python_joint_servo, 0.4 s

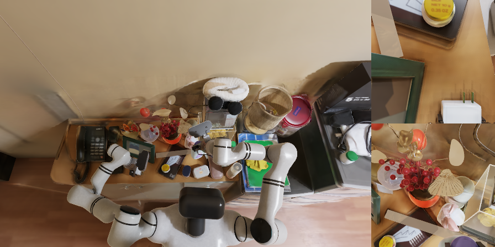R joints 89 76 -119 -100 -99 -94 240, 351 -14 239, 35 20 -92, 48 -88 -1, 42. L joints -20 -77 102 99 117 96 -113, 265 326 22, 0 -3 -100, -99 12 0, 52. Camera 23 34 1190, 42 2 -91, 5 -100 0
right.servo_j([1.548, 1.324, -2.074, -1.753, -1.720, -1.633, 4.183])
right.gripper.move(0.042)
left.servo_j([-0.340, -1.347, 1.786, 1.729, 2.039, 1.682, -1.965])
left.gripper.move(0.052)

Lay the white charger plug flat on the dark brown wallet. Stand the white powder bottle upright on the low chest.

right.servo_j([1.605, 1.209, -1.960, -1.677, -1.591, -1.740, 4.110])
right.gripper.move(0.031)
left.gripper.move(0.042)
